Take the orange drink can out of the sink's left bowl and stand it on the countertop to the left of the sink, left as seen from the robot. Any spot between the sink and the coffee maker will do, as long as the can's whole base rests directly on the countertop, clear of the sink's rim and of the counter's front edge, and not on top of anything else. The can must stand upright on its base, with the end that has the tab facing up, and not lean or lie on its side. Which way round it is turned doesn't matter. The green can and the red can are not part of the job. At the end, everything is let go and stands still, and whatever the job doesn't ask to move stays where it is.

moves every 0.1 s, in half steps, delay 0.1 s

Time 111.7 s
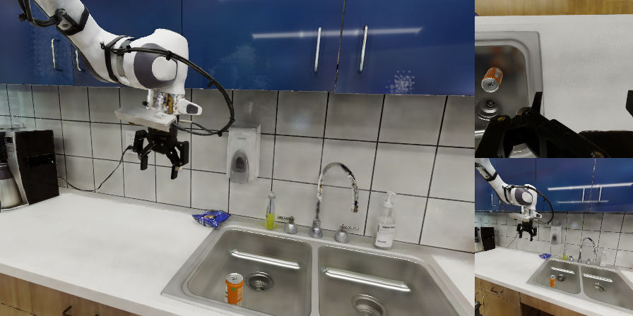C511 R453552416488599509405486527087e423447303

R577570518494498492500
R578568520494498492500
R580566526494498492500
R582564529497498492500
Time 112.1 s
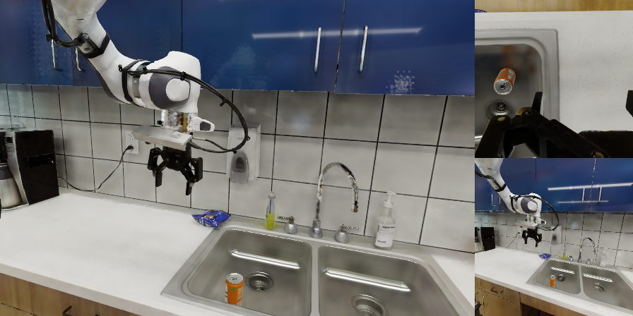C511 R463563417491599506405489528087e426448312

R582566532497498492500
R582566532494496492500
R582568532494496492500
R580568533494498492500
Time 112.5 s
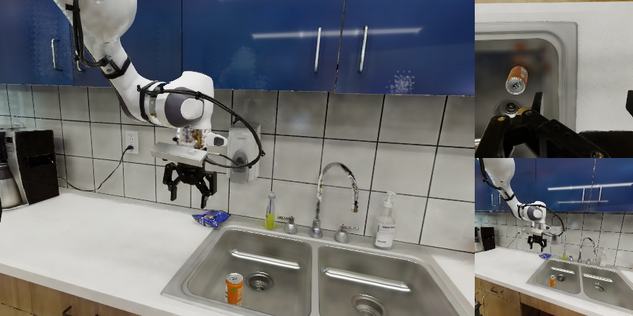C511 R473573419493600504404492528087e431451322

R581570535496498493500
R581570535496498493500
R579572536497496492500
R579572536497496492500
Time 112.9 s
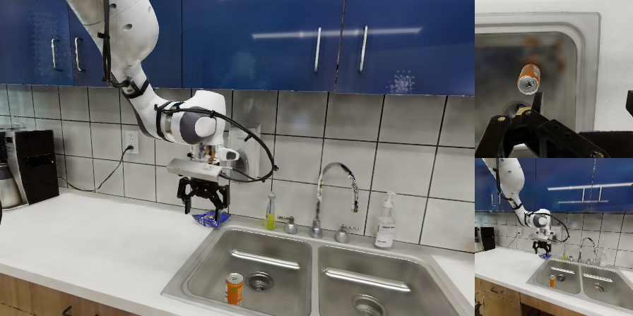C511 R482584422496600502404495529087e435456332

R575574536497498492500
R575576536496498493500
R573578538496498493500
R572580539497496495500
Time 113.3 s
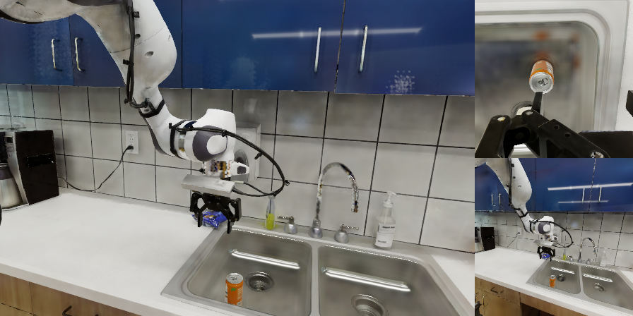C511 R491595425498600500404498529087e440462341

R568582536499496496500
R565584536
R555584535
R545580535
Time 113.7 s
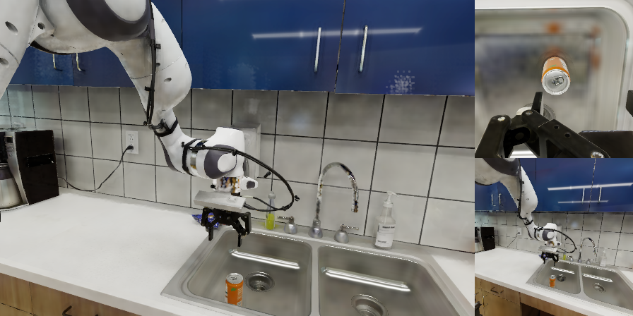C511 R499607428500600499404500528087e445470350

R535566534
R524554532
R518544531
R514536529
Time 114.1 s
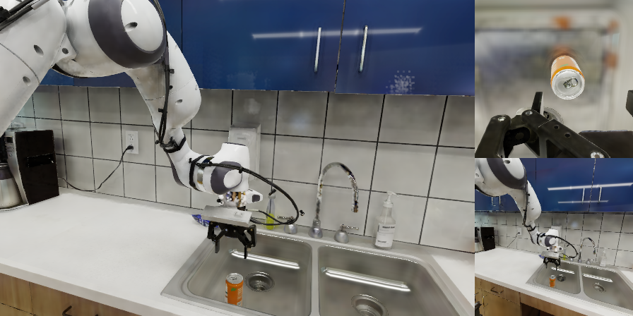C511 R502617430501600498404501527087e448477355

R512530525
R513526523
R511522519
R509520521
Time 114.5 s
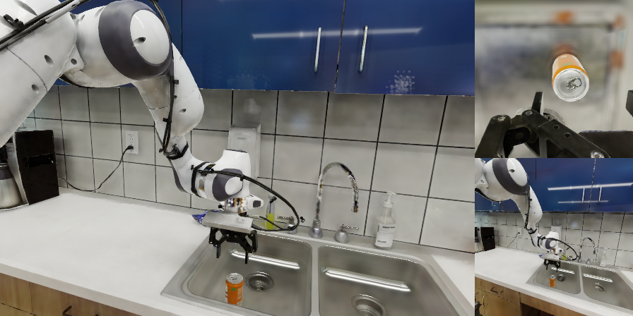C511 R503621431501600498404501527087e450481357

R508520519
R506520520
R507516517
R507510517
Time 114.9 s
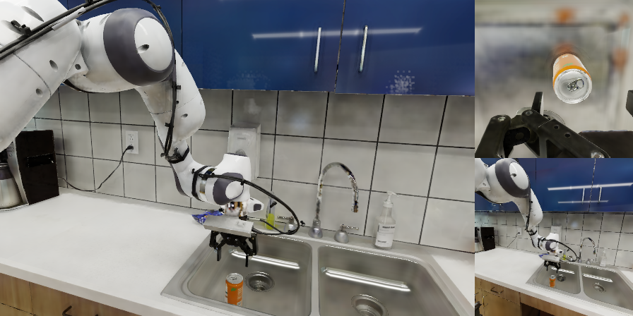C511 R503623431501600498404501527087e450482358

R507504517
R506502516
R504500517
R504500517
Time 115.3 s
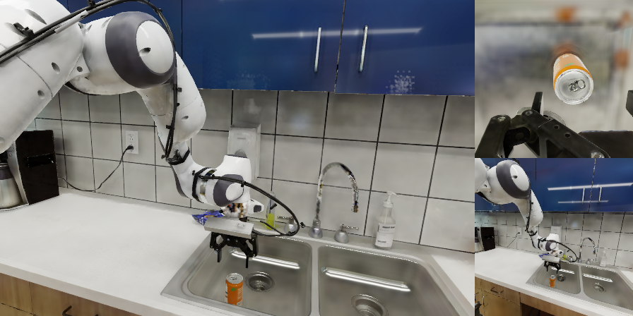C511 R504624431501600498404501527087e451483358

R504502514
R503502508
R502502503
hold
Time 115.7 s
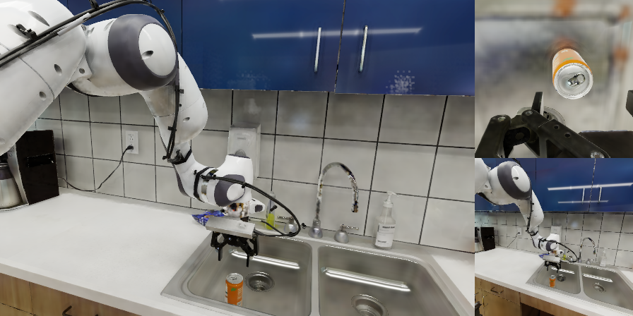C511 R504624433500600500404500527087e451484358

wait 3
R500522500
R503544501
R503568501
R504584502
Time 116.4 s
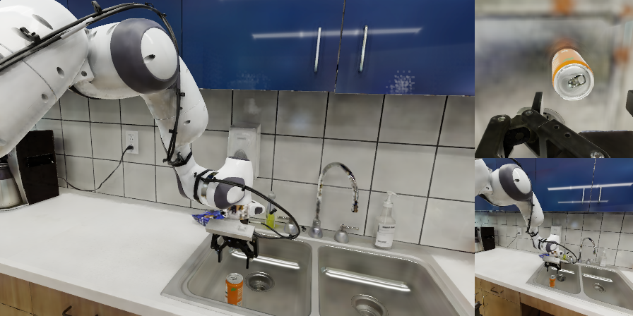C511 R504628433500600500404500527087e452487360

R505592504
R506594506
R507576507
R507558507
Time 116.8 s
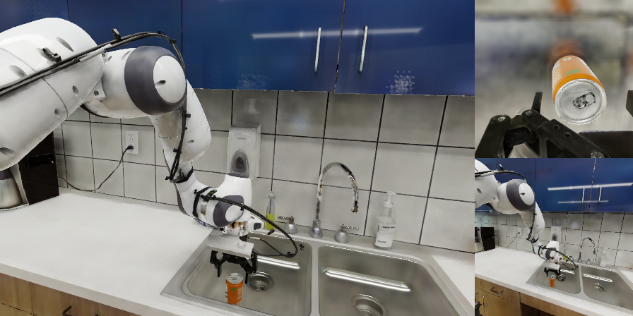C511 R504642432500600500404500527087e455495363

R506538508
R506522508
R504512507
R503506505
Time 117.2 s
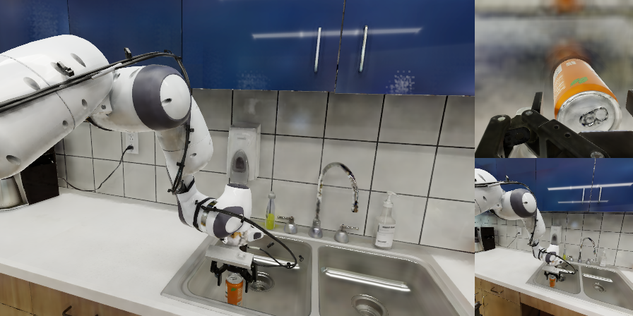C511 R504647433500600500404500527087e456499365

R502504503
hold
R501500502500500500460
R501500502500500500460
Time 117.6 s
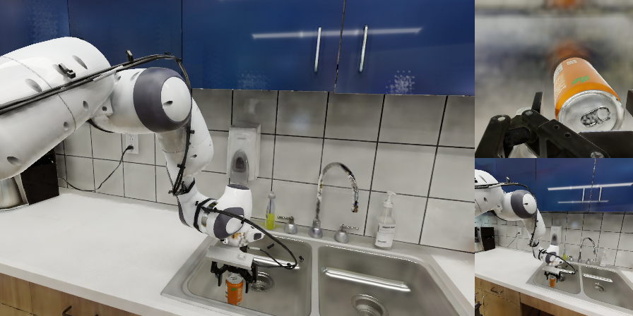C511 R505647433500600500404500527085e456500365

R501498502500500500460
R500498500500500500460
R500496500500500500460
R499494498500500500460
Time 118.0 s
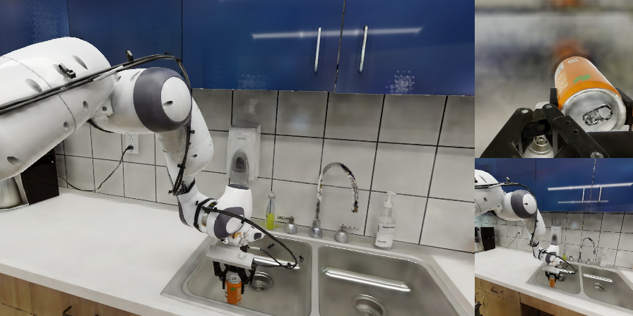C511 R505647434500600500404500527058e456500365

R499478498500500500460
R499462498500500500460
R497428499
R494394499
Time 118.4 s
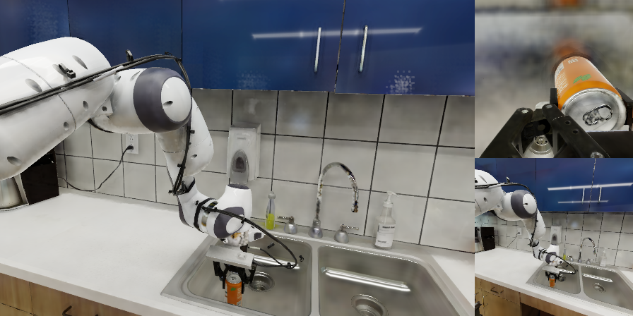C511 R505646434500600501404500527058e456498364

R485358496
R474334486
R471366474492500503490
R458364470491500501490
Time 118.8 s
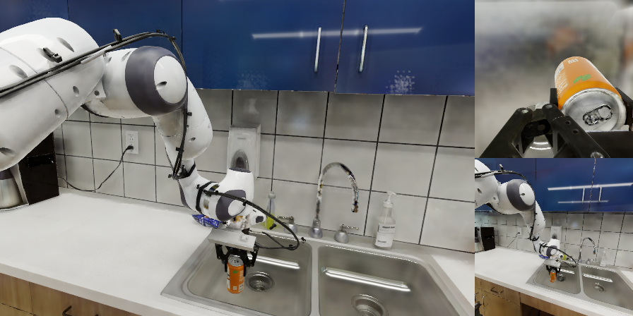C511 R505629439500600504404499527057e453490361

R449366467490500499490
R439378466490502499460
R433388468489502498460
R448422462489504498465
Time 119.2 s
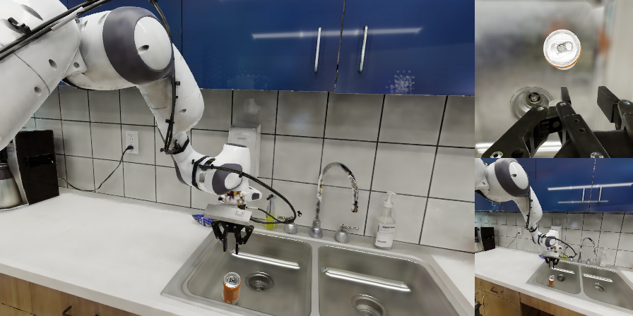C511 R499613441499600505403498526026e449480357

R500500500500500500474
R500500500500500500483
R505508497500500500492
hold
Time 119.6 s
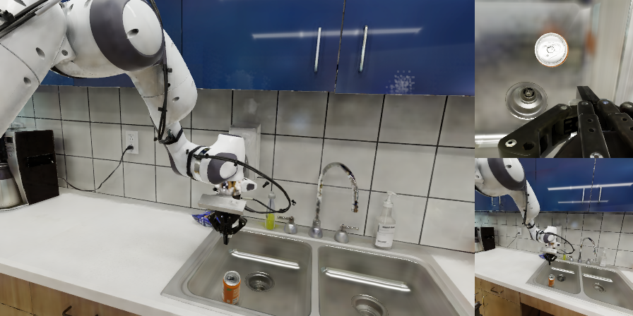C511 R498610442499600505403498526000e447477355

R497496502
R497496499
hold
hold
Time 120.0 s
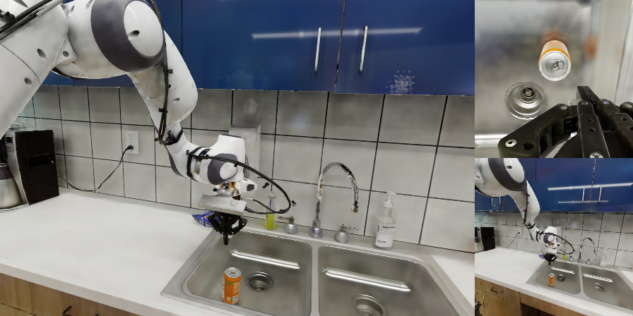C511 R497610442499600505403498525000e447477355

hold
hold
R503504498497502499540
R509510496497502499540
R516520494496502501540
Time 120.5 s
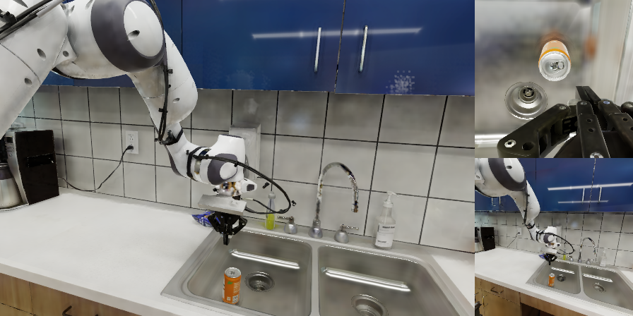C511 R497610442499600505403498525011e447478355

R521530496494502499540
R524544496493502500540
R523552499492502498540
R522562500492502498540
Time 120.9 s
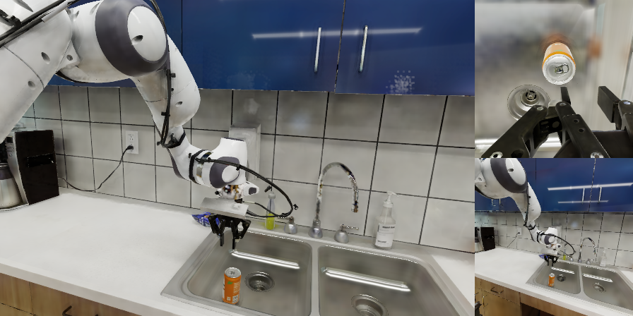C511 R499614441499600504404498527044e448480357

R520568501492502498540
R518576502493502497533
R518582502493502497525
R518590505495502496517
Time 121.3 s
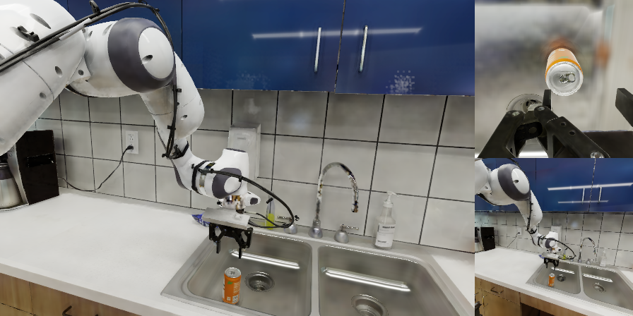C511 R500623440498600501404498527078e450486360

R516596506497502495508
R514598507
R513600508
R511584509
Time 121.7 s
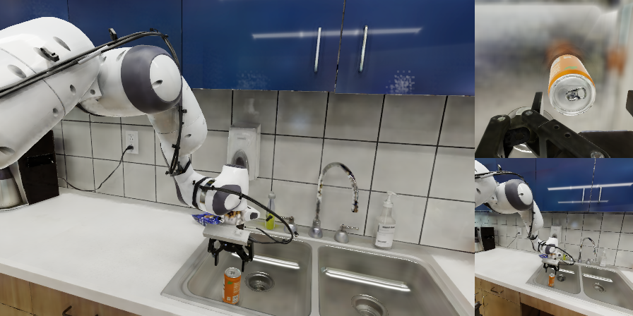C511 R501637440499600499404499526087e452494364

R508566512
R506544513
R506530513
R506518513
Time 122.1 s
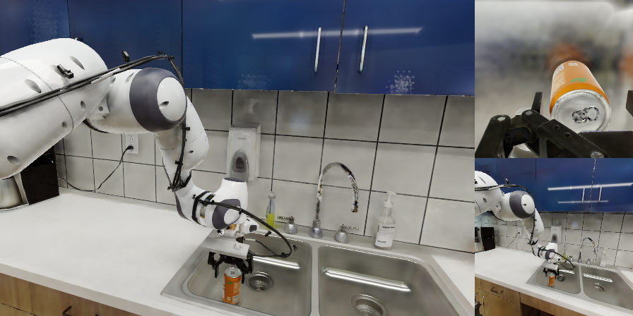C511 R501645440500600499403500526087e453501367

R507514510
R506512508
R503512505
R502510506500504500460
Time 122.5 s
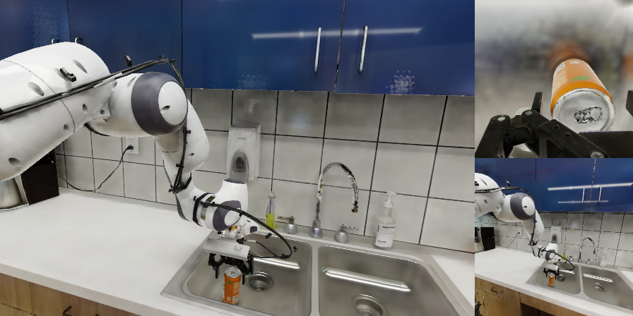C511 R502645440500600499403500526087e454502367

R502508506500504500460
R502508506500504500460
R501508504500504500460
R502506503500504500460
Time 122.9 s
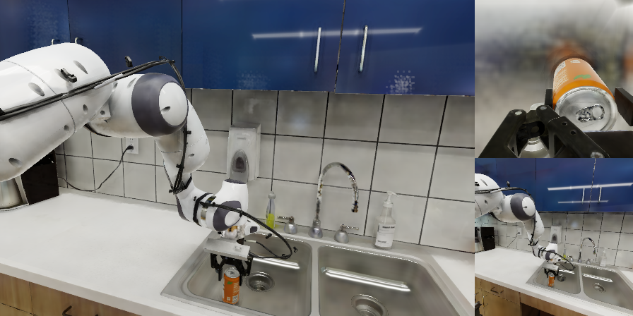C511 R502646441500600500404500527058e454502367

R499504503500502500460
R498502501500502500460
R498500501500500500460
R499488498
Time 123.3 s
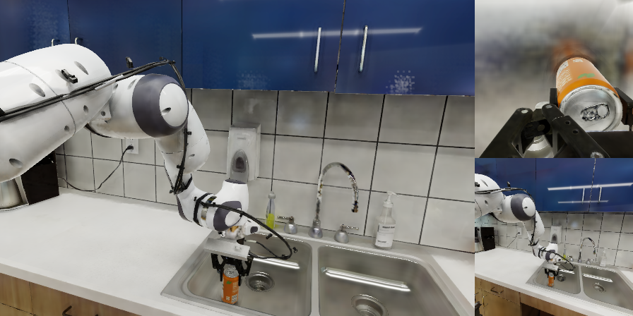C511 R502645441500600500404500528058e454502367

R497476499
R497450499
R496424501
R493390500
R487366494
R476352485
R466348477494500502490
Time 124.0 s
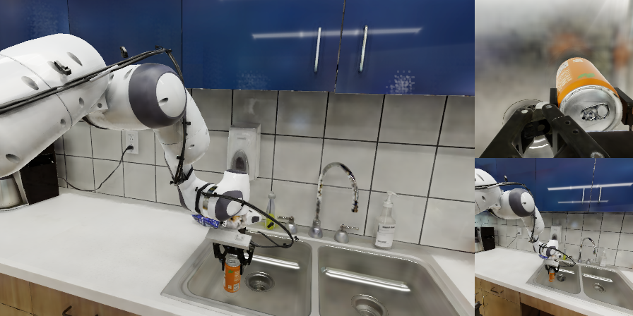C511 R503633446500600503404499528058e452496365

R455352472493500500490
R447358471491498501490
R443376469490498499490
R444390467491498497490
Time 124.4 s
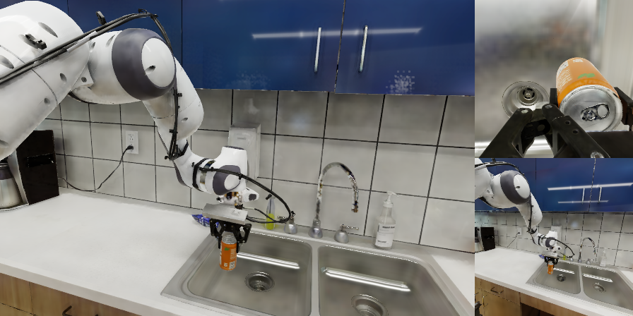C511 R498616448498600503404497528058e449485361

R460422462491498497490
R475448459491500497490
R490468456491500497490
R498476458492500496490
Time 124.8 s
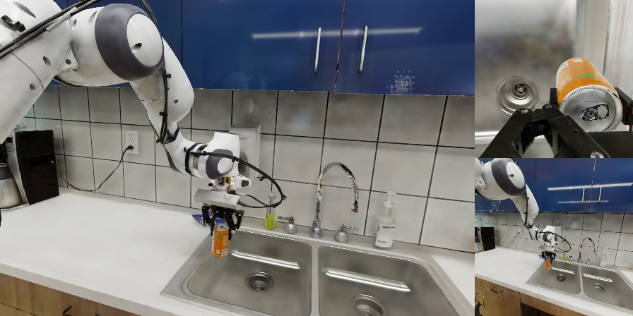C511 R493609449498600503404498528058e445480358

R500476461492498496490
R498474465493498497490
R494474473
R492478481
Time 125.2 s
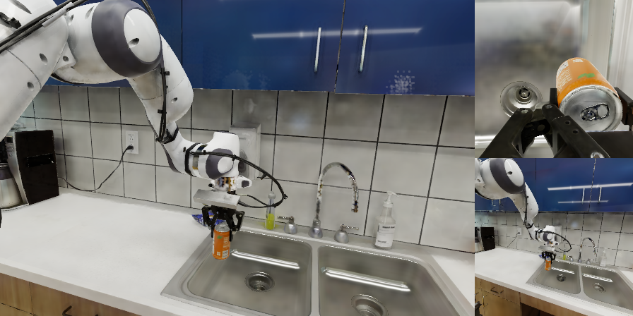C511 R493608445499600500404499528058e444478357

R495486489
R497496495
hold
R502506503
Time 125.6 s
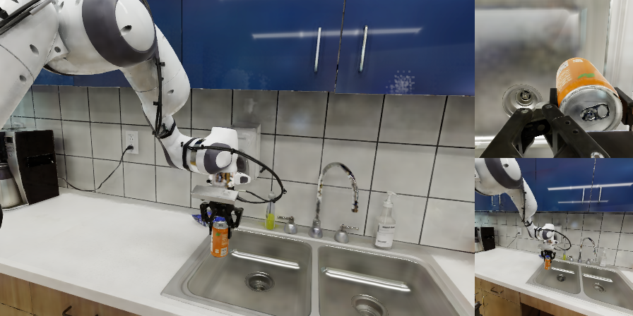C511 R492605443500600499404500528058e443476356

R503506505
R504504507
R504504507
R504504507
R504504507
R504504507
R504504507
R504504507
R504504507
R504504507
R503504505
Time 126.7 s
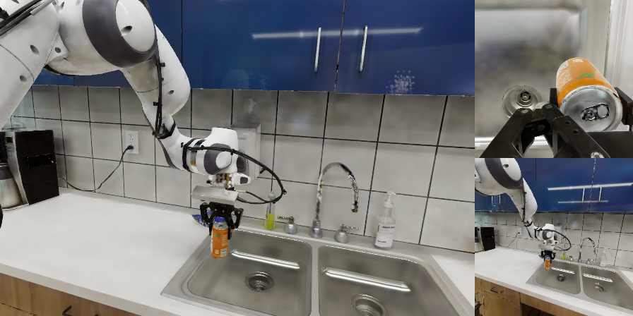C511 R492606443500600499404500528058e443476356

hold
hold
hold
hold
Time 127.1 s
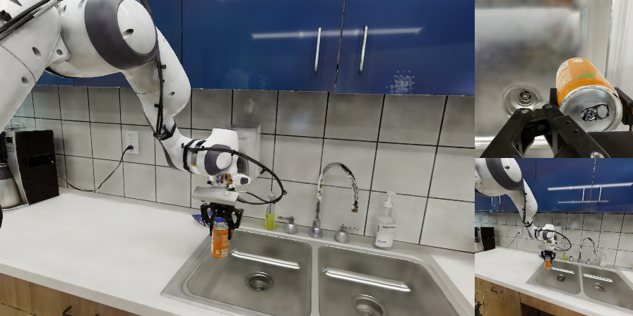C511 R493606444500600499404500528058e443477356

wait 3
R479496504
R459494511
R435492517
R417490520
R407488519
R407486516
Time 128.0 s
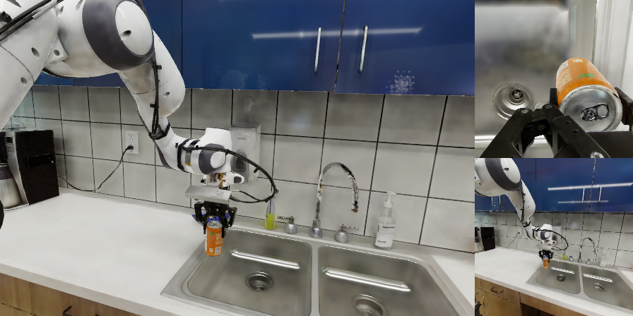C511 R484606448499600499404500527058e440477357

R409484511
R411484507
R411482504
R410482502
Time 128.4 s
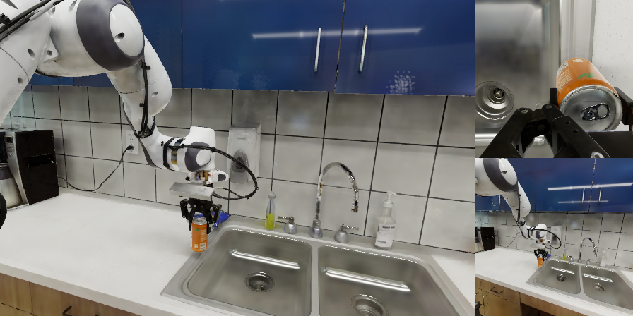C511 R471606453499600500404499527058e436476359

R409484501
R409486501
R411488500
R412490501
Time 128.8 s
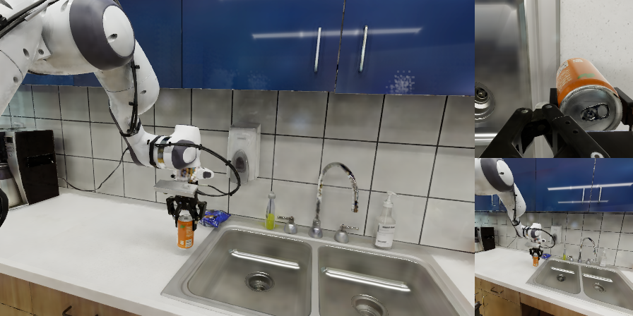C511 R459605456499600500404499527058e431476359

R413496500
R415500502
R428514500
R440528500
